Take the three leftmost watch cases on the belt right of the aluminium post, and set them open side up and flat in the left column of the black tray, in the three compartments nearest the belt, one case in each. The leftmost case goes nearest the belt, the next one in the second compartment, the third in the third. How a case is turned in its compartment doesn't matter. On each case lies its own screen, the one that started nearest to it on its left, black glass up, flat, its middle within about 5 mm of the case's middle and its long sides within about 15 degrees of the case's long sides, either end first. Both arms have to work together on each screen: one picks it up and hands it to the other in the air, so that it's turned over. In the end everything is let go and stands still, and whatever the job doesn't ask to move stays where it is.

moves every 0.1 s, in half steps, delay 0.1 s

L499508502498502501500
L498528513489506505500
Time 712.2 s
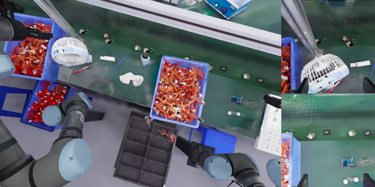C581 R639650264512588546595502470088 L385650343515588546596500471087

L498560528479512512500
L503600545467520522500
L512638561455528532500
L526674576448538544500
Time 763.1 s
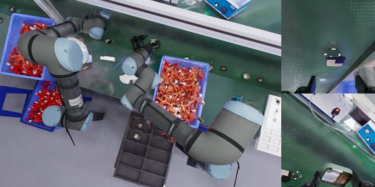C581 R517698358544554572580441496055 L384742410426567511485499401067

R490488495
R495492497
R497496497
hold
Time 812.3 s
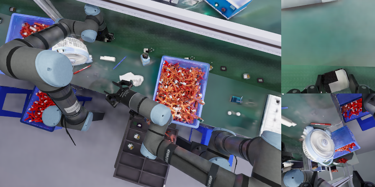C581 R456670283425548545441480422060 L432745388504600501404504529048

L483386376504522451490
L487384368504524451490
L492382367499528452490
L497380368495530456490
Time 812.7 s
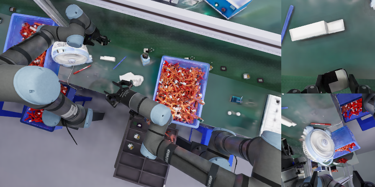C581 R456670283425548545441480422060 L430730371527596500411525538048

L498374373484532461490
L500368377477532465490
L499360384467534474490
L498352392463534480490
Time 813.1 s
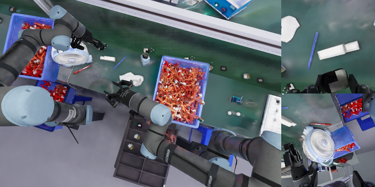C581 R456670283425548545441480422060 L430715356541590489422541547048

L495346397456534486490
L494344402454532491490
L495378426463524494490
L496414449474516497490
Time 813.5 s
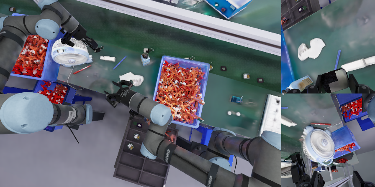C581 R456670283425548545441480422060 L429700346543585470430553549048

L498450471485510498490
L500474485493506498490
L500486492
L499494496
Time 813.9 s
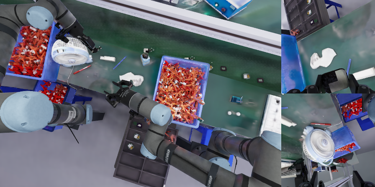C581 R456670283425548545441480422060 L429692341542581460434558548048

hold
hold
L501504504
L501504504
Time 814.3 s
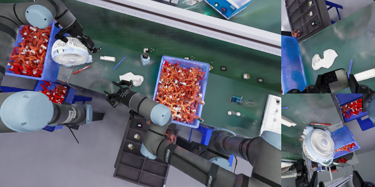C581 R456670283425548545441480422060 L429691340542581459434558548048

L501504502
hold
hold
hold
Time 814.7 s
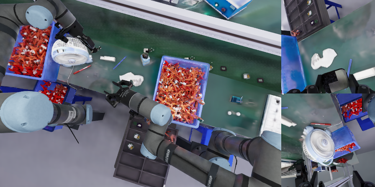C581 R456670283425548545441480422060 L429691341542581460434558548048

L503498489497502497490
L514494456490506488490
L529488408480512475490
L548476359471518458490
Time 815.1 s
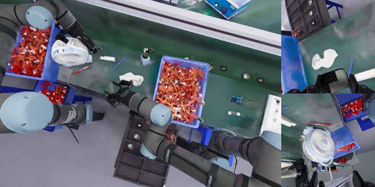C581 R456670283425548545441480422060 L430691338544579458436561548048

L565460314462520442490
L578440288458520429490
L586422279456514421490
L588408287459506416490
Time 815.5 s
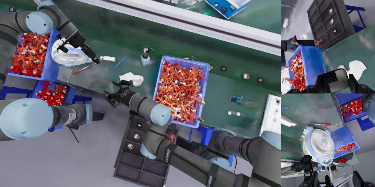C581 R456670283425548545441480422060 L438687315557559442458581541048

L586402310461496418490
L578404340466490427490
L564416377472486439490
L548436413480486454490
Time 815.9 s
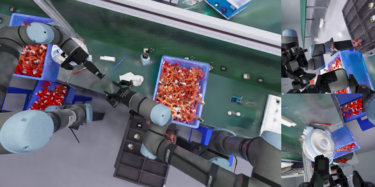C581 R456670283425548545441480422060 L448675292572527436487596526048

L530456447487490470490
L517474472493494483490
L509486487495496491490
L505492494
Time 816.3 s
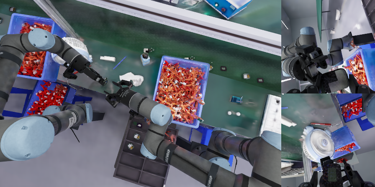C581 R456670283425548545441480422060 L452670286577515438498598521048

L501496498
hold
hold
hold
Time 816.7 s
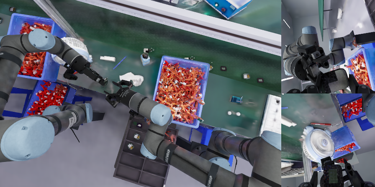C581 R456670283425548545441480422060 L452670286577514438499598520048

hold
hold
R497502503502500499488
R493502506502500499488
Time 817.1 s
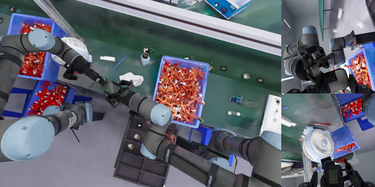C581 R456670283425548545441480422060 L452670286578514438499598520048

R490504509504500499488
R487504512
R485506513
R487506514502502499500
